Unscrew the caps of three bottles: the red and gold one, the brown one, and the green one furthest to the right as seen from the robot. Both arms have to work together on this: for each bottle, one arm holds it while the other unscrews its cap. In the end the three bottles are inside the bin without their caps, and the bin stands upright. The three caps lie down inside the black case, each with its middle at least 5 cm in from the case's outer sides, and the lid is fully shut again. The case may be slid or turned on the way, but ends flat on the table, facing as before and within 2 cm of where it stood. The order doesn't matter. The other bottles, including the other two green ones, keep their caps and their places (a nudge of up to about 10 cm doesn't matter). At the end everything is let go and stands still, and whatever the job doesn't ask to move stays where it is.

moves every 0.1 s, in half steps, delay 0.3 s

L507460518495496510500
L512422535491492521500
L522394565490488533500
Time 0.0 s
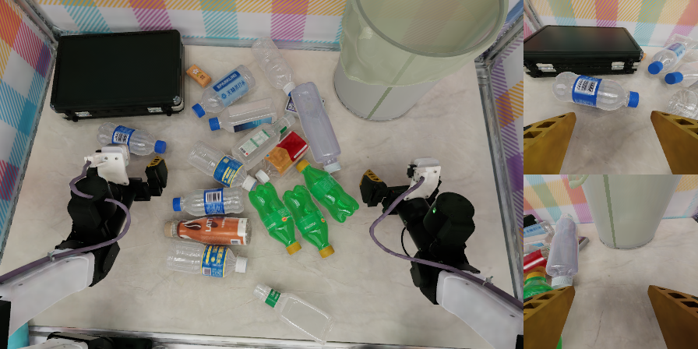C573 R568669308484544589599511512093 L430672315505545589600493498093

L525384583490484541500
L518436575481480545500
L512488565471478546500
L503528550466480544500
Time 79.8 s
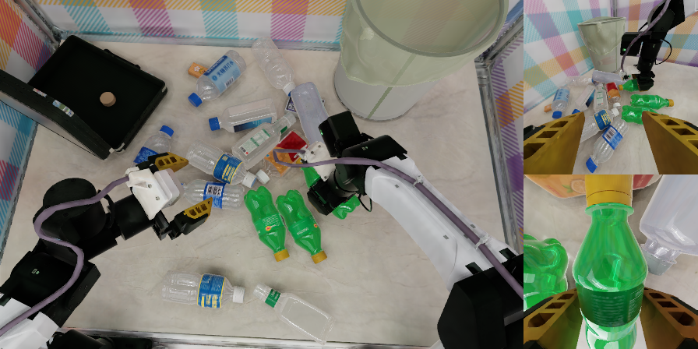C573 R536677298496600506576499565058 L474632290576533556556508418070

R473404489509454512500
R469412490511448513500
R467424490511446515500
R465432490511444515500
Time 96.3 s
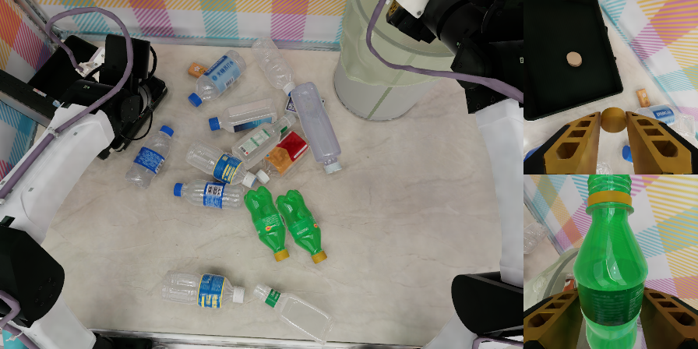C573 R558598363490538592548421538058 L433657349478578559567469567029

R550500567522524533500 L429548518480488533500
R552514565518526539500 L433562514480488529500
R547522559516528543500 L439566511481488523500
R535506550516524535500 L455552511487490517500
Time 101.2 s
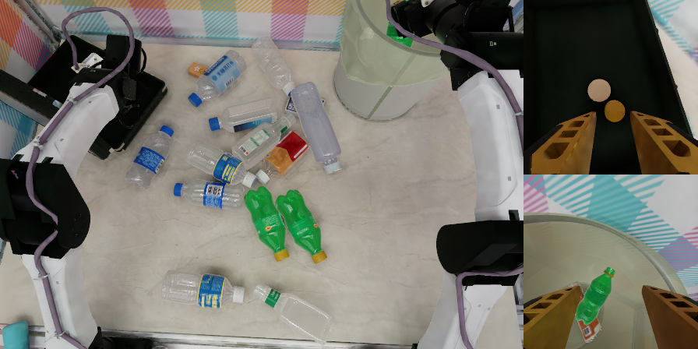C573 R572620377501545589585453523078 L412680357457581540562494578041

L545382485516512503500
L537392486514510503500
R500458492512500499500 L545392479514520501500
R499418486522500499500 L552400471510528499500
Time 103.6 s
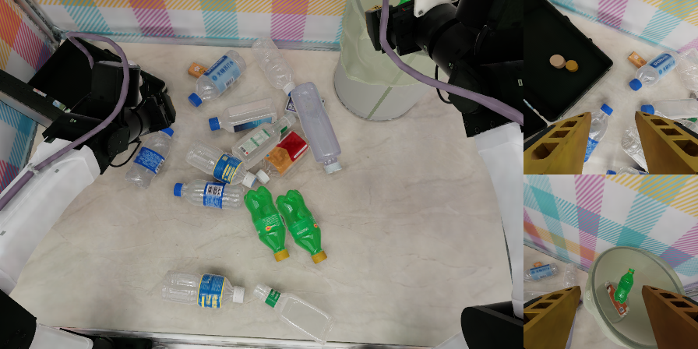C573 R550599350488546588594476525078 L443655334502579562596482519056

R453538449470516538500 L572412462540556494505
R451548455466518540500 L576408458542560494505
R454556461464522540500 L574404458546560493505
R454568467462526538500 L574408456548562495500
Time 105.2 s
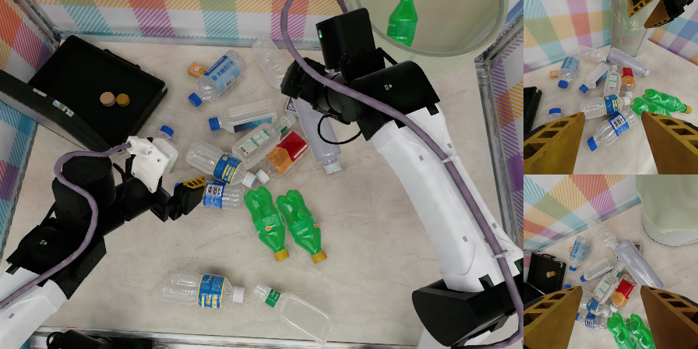C573 R521637333483585550589535470074 L468641297564548560571493430072

R490540457474532501500 L525438489534520494500
R488544457474530501500 L520444491528516492500
R492536462480522497500 L518448491524514493500
R496534464482518497500 L518448491524512493500
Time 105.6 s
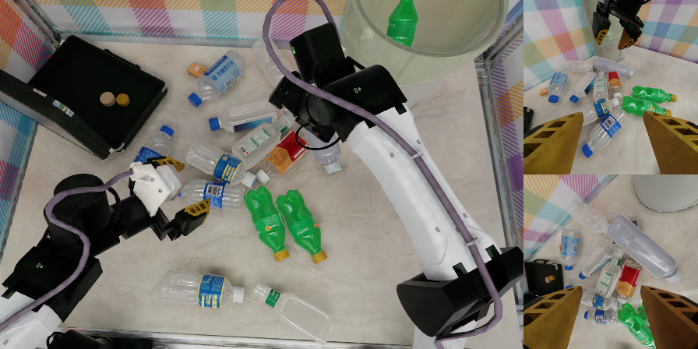C573 R517644329485590541580535451074 L471639291572541556561501421074

R500528466482518495500 L514454493520510495500
R500530466482516495500 L510466497516506495500
R498532466482514493500 L504482500508502498500
R500528466484512493500 L502492502
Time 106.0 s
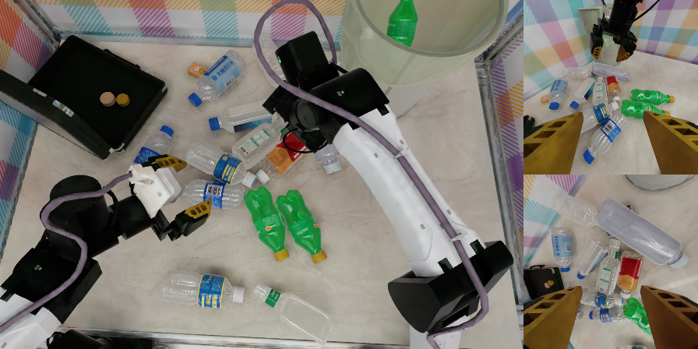C573 R515648326487592536574533441074 L473634290575536555558506418074

R500524468486512493500
R500522468486512493500
R502520470488510493500
R504518472488506493500
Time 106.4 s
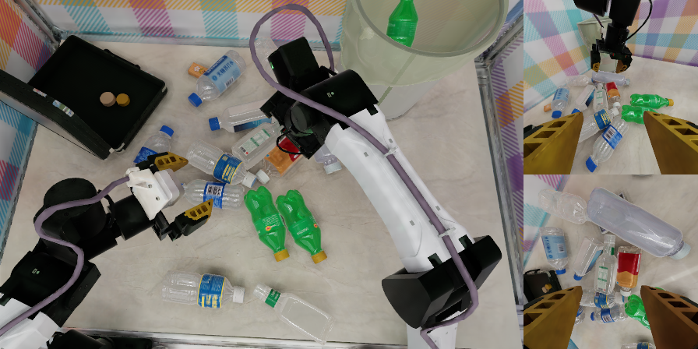C573 R513651324489594532570531435074 L474632290576533556556508418074

R507514476490504493500
R509512477492502492500
R507512478492502492500
R507512478492500492500
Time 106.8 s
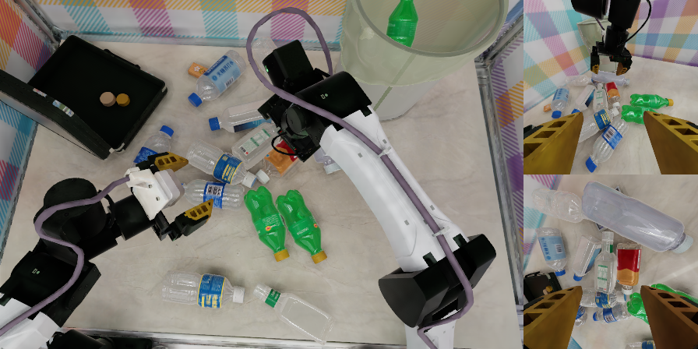C573 R512652323489594531567530432074 L474632290576533556556508418074

R507510480492500492500
R507508484494500494500
R505506490
R504504496
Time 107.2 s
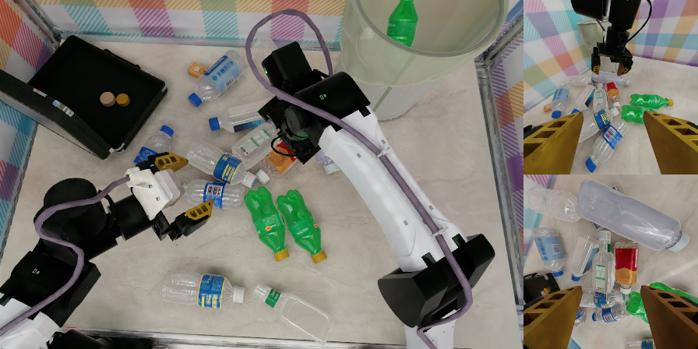C573 R513653322491595529567527431074 L474632290576533555556508418074

R502504498
hold
hold
hold
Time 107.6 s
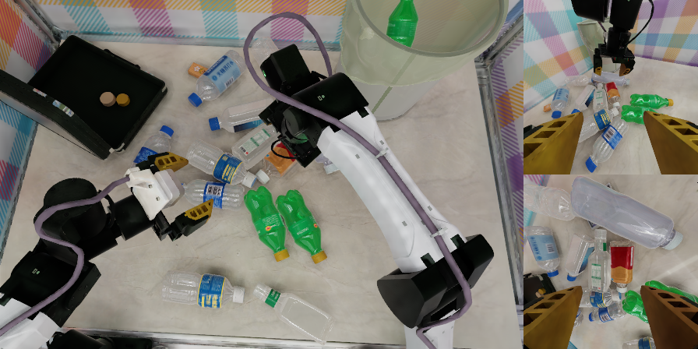C573 R513653321493596528567525431074 L474632290576533555556508418074

hold
R500532500492498498500
R502562500482498499500
R502576500478498497500
R502588498474498499500
R500580498474498503500
R500560502478498507500
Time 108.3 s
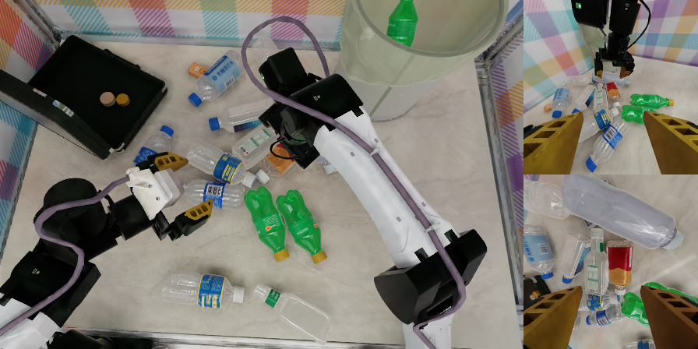C573 R513661320496597522568519429074 L474632290576533556557508418074

R502548504484498509500
R502542502488498509500
R502542500493496510500
R500552500497496510500
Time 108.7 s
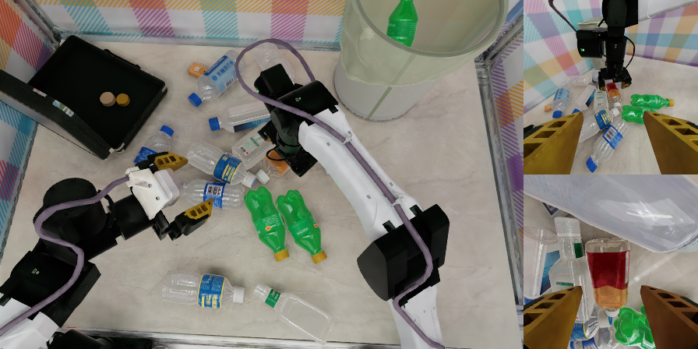C573 R514675319499600510568508427074 L474632290576533556557509418074

R498556506499496512500
R495546516505498514500
R489518525509498516500
R491512521507498514500
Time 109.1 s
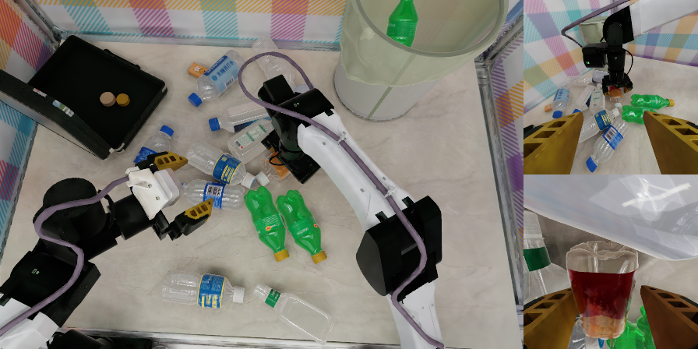C573 R516685315501600503569501427074 L474632290576533556557509418074

R493512518505498512494
R493512516503498512494
R493512512501498512488
R493510512501498512488
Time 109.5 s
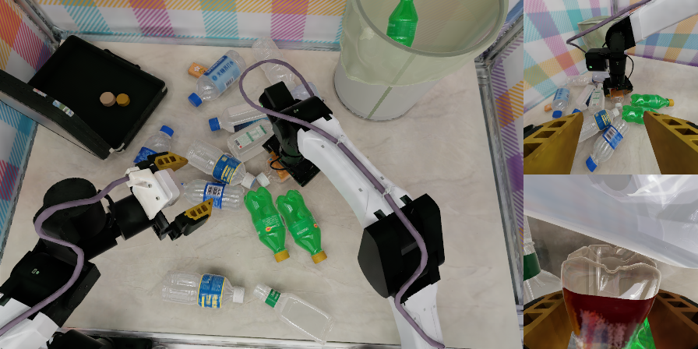C573 R516685317501600506569504427071 L474632290576533556557508418074

R493510512501498512488
R493510512501498512488
R493510512501498512488
R493510512501498512488
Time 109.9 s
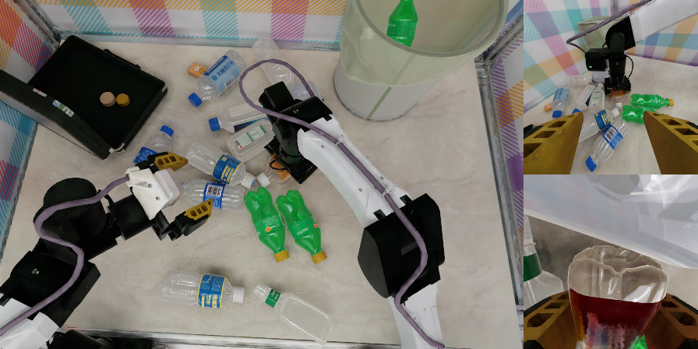C573 R516685317501600506569504427058 L474632290576533556557508418074

R493510512501498512494
R493510512501498512494
R495510512501498512494
R493510512501498512504
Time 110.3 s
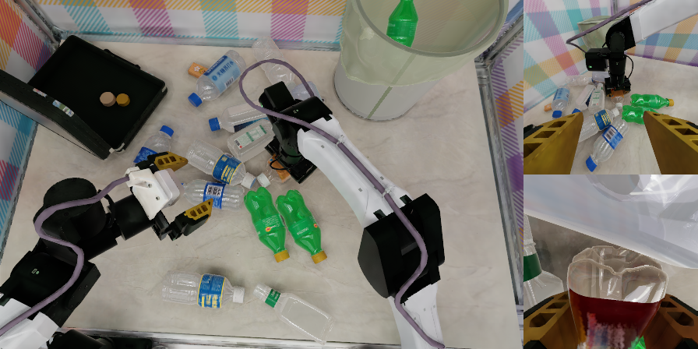C573 R516685317501600506569504427056 L474632290576533556557508418074

R493510512501498512500
R493510512501498512500
R495480510503498514500
R495450510505498514500
R495440510505498516500
R493412512509498518500
R492384508509500520500
R494378508511500517500
R492362496511504523500
R491354484510508530500
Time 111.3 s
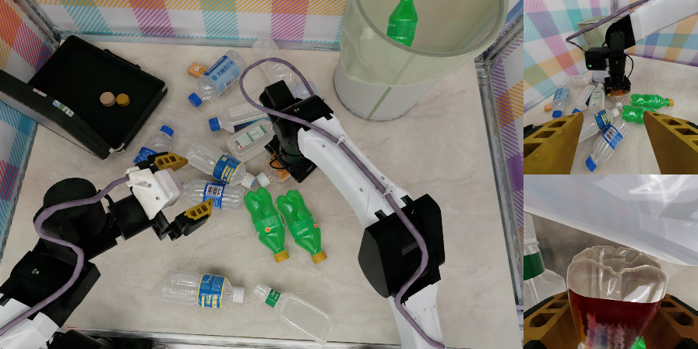C573 R516683317499600506568505427057 L474632290576533556557508418074

R491364482510510530500
R487372475508516534500 L525502483500512500500
R482382467504520538500 L550506465502522498500
R484402465502520538500 L558506461502526498500
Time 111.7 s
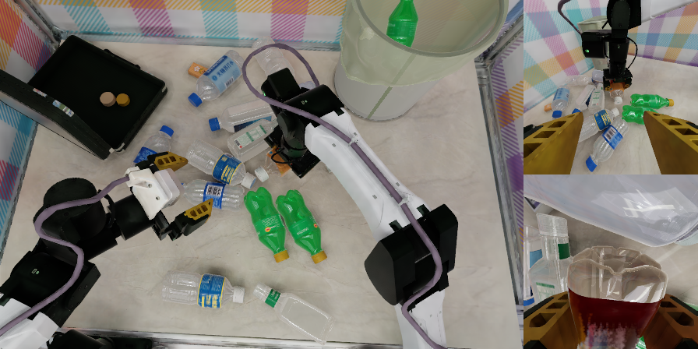C573 R515670316494599510567511426057 L474632290576533556557508418074

R480408459500520540500 L539506476502518498500
R478414461500520542500 L518506493500510498500
R474416469504520542500 L508506502502506498500
R475424487508514536500 L508506502
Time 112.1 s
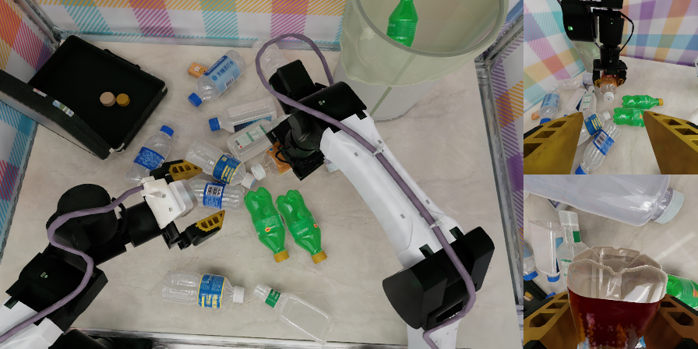C573 R514661310484598510558517421057 L480632285581533549549508413074

R476428495510512535500 L508506502
R476434495510510533500 L508506502
R477436491510510531500 L506506502
R478430495512508531500 L504506500
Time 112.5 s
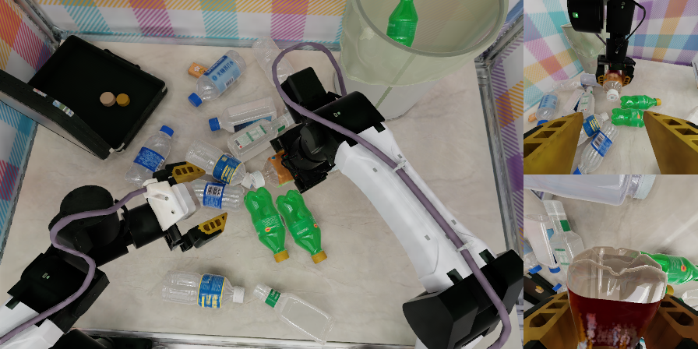C573 R513657305476597508550519415057 L480632285581533548548508413074

R478428497512508531500 L502506500
R478430497512506531500 L500506500
R480434495512506529500 L498510500
R480436497512506529500 L498512498
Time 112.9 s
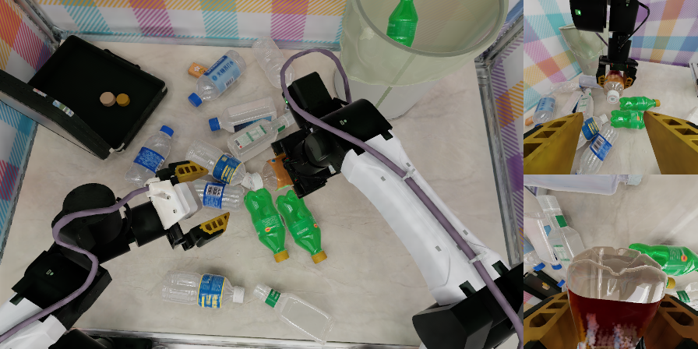C573 R512655302471596508544520413057 L482632285583531547547508412074

R480438503511504525500 L496512498
R480440507513502523500 L496510498
R482442509513500521500 L498506500
R482444509513498521500
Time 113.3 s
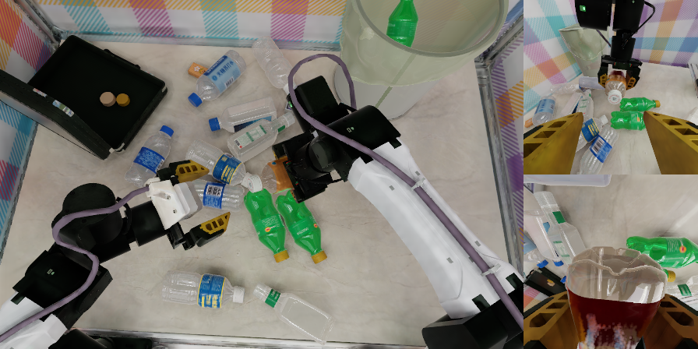C573 R512654300468594508540521411056 L482632285583531546546508412074

R482444509513498521500
R484444509513498521500
R488450509513498517500
R492464508509500512500
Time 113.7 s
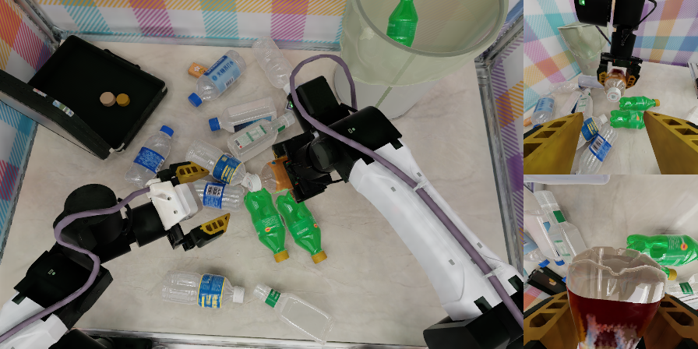C573 R511653300466594508540522411056 L482633285583532546546508412074

R496486506504500506500
R498500504
R498504504
R500504504
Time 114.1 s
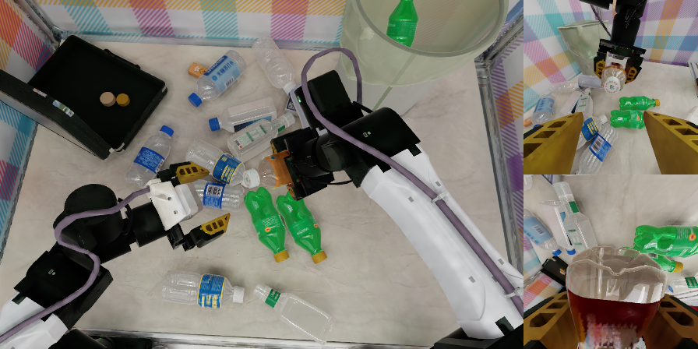C573 R509646300459590513538530413056 L482633284583532546546508412074

R500504502
R500504502
R500504502
R500504502
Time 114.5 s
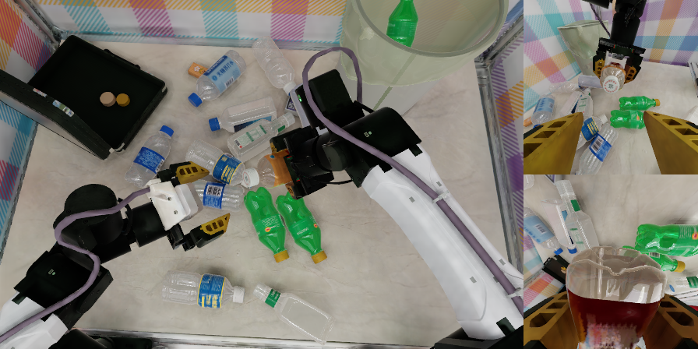C573 R509646301458590513538531413056 L482633284583532546546508412074

R500504502
R500504502
R500504502
R500504502 L521496513
R500504502 L539492522
R502504502 L539486524
L542464530506496496500
L538450534512494491500
L538452534510494491500
L532458530508494492500
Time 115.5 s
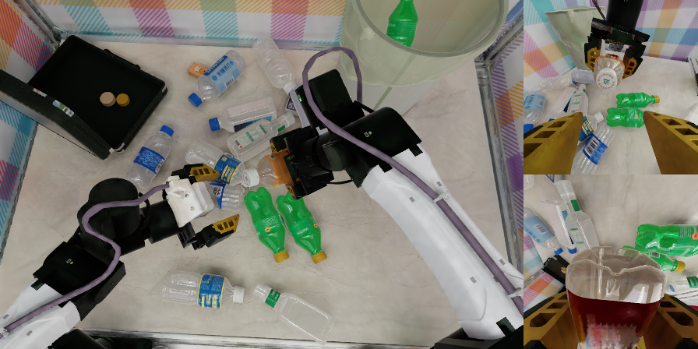C573 R509646301458590513538531413056 L486638286582537543544506411074

L528460526508494492500
L525460525508496492500
L525462523508496492500
L527462522508496492500
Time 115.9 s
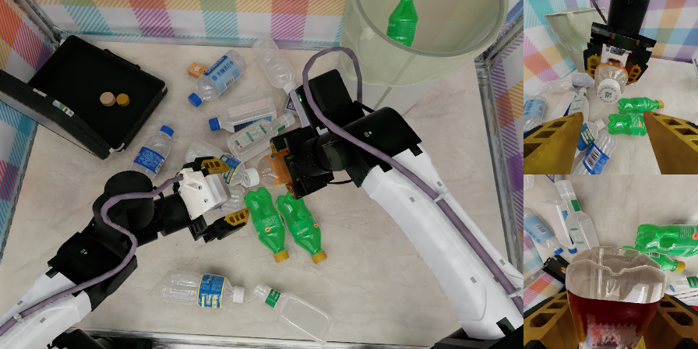C573 R509646301458590514538531413056 L490638289582537544545507411074

L527462521507496490500
L525462521507496490500
L519460519507496490500
L515456517507496490500
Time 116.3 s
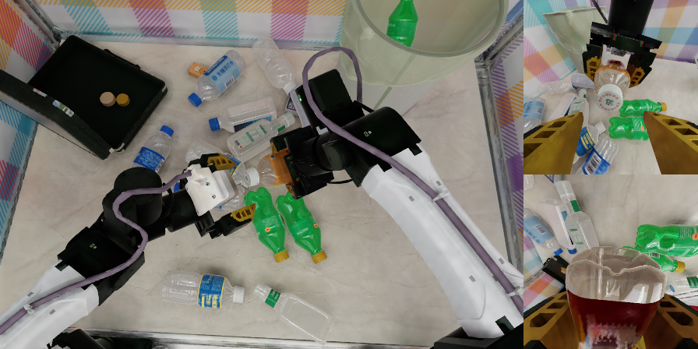C573 R509646301459590513538530413056 L493638290582537544545507411074

L515454515507496490500
L513456513508496492500
L513458513508496492500
L513460511508498492500
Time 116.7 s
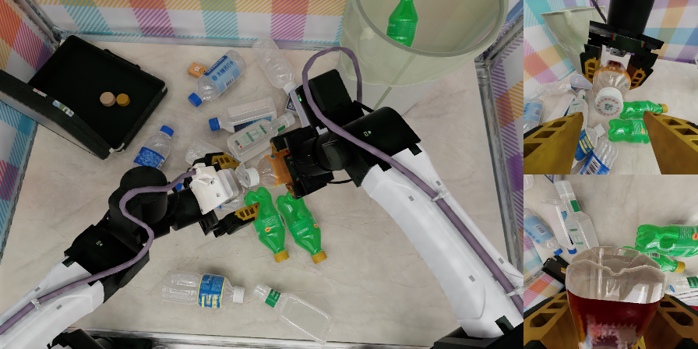C573 R509646301459590513538530413056 L494638291582537544545507411074

L511466509506498492500
L506480508504498496500
L502494504
hold
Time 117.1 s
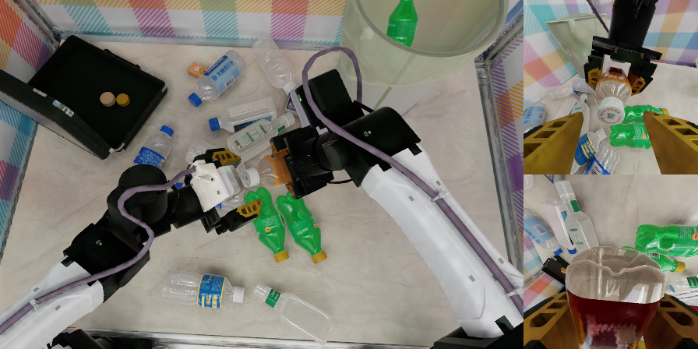C573 R509646301459590513538530413056 L495634292583533546546508411074

hold
hold
L500502498500500500494
L500502498500500500494
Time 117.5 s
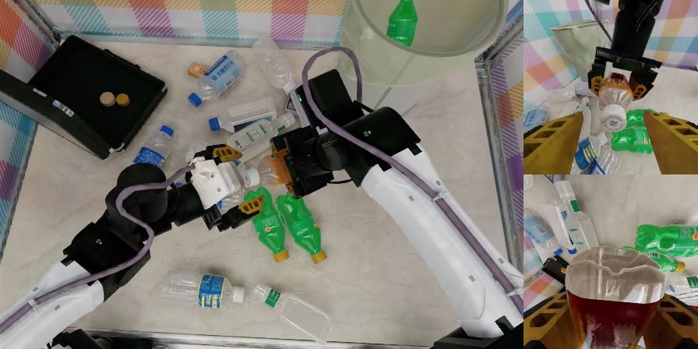C573 R509646301459590513538530413056 L495633292582532547546508412074

L500502498500500500488
L500504498498500500488
L500504498498500500488
L500504498498500500488
L500504498498500500488
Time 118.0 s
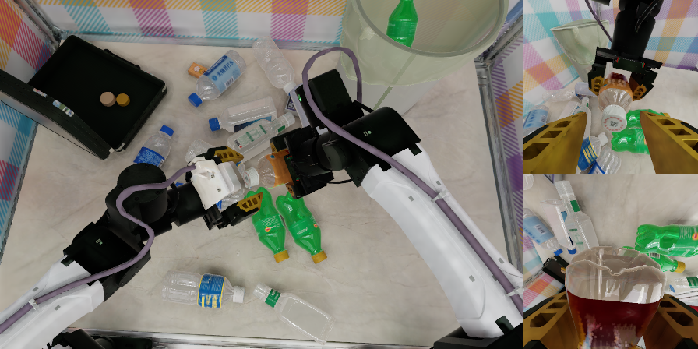C573 R509646301459590513538530413056 L495633292582532547547509412059

L500504498500500500488
L498504498500500500488
L498504498500500500488
L498504498500500500488
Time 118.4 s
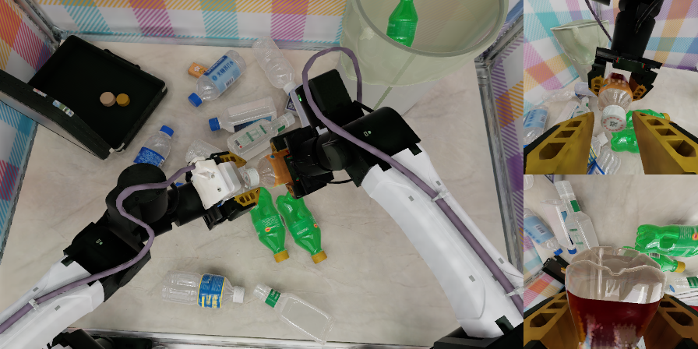C573 R509646301459590513538530413056 L495633292583532547547508412042

L498506498498500502488
L498506498498500502488
L498504498498500502494
L498504498498500502494
